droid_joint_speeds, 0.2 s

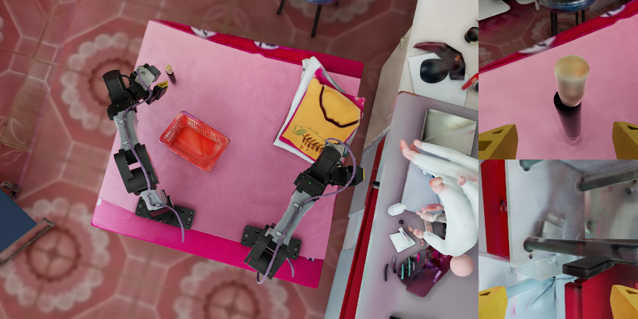R joints -18 68 49 -28 34 -40, 273 -374 182, 37 -70 -61, -2 -66 75, 61. L joints 35 101 66 -12 52 43, 422 322 151, 79 -41 -45, -48 -88 -3, 56. Camera -100 -104 1957, 18 5 -98, 27 -96 0

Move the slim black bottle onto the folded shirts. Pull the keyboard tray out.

[-0.04, -0.04, -0.66, 0.91, 0.53, -0.46, 0.35, 0.06, 0.21, -0.05, 0.05, 0.03, 0.01, 0.41]
